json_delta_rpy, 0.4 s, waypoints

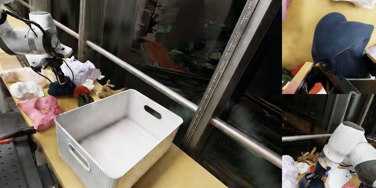R 529 422 73, 25 10 -96, -4 99 9, 63. Camera 299 -412 538, 61 63 -48, 78 -59 22

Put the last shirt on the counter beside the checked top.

{"arm": {"position": {"x": 2.4, "y": 3.2, "z": -10.0}, "rotation": {"roll": 0.2, "pitch": -0.7, "yaw": -1.1}, "grip": 0.34}}
